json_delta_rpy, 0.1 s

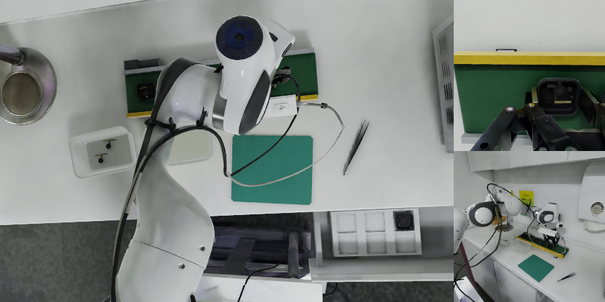R 698 -149 54, -3 -3 -100, -8 100 -3, 50. Camera 549 -210 917, -1 17 -99, 0 -99 -17

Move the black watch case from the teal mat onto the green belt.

{"arm": {"position": {"x": 0.2, "y": -0.2, "z": -0.4}, "grip": 0.11}}
